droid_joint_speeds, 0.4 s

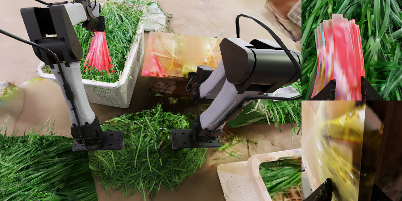R joints -6 100 12 54 1 92, 333 -249 284, 82 -11 -57, -56 8 -82, 38. L joints 6 132 110 -23 4 4, 614 259 392, 70 -1 -71, -1 -100 1, 25. Camera -83 -8 840, 44 -2 -90, -2 -100 0

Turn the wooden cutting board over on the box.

[0.01, -0.63, 0.06, -0.22, 0.01, -0.01, 1.00, 0.00, 0.00, 0.00, 0.00, 0.00, 0.00, 1.00]
